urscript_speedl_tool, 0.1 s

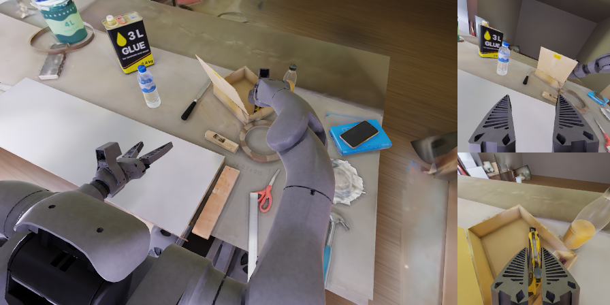R 139 777 821, 4 72 69, 100 0 -7, 35. L -252 693 493, 38 36 85, 90 -34 -26, 119. Camera 836, 0 83 56, 100 -1 0

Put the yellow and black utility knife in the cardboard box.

speedl(in_tool([-0.019, -0.007, 0.014, 0.00, 0.00, 0.00]), a=5) # right
rq_move(189) # right
speedl(in_tool([0.000, 0.000, 0.000, 0.00, 0.00, 0.00]), a=5) # left
rq_move(2) # left
